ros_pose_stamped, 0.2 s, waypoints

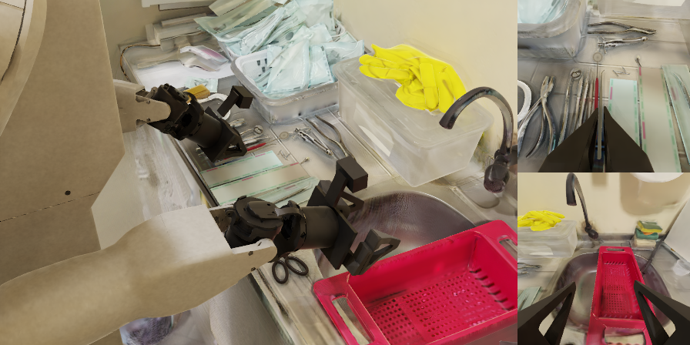R 446 -243 148, 94 2 -35, 2 -100 1, 89. L 399 139 18, 68 6 -73, 9 -100 0, 8. Camera 21 -757 813, 32 68 -66, 91 -42 0
right_pose: {position: {x: 0.4456, y: -0.2427, z: 0.1478}, orientation: {x: -0.823, y: -0.011, z: -0.569, w: 0.002}}
right_gripper: {position: 0.0893}
left_pose: {position: {x: 0.3986, y: 0.1390, z: 0.0185}, orientation: {x: -0.928, y: -0.042, z: -0.370, w: 0.016}}
left_gripper: {position: 0.0083}

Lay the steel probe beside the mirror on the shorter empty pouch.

right_pose: {position: {x: 0.4456, y: -0.2427, z: 0.1480}, orientation: {x: -0.822, y: -0.011, z: -0.569, w: 0.002}}
left_pose: {position: {x: 0.3988, y: 0.1389, z: 0.0184}, orientation: {x: -0.928, y: -0.041, z: -0.369, w: 0.017}}
left_gripper: {position: 0.0093}
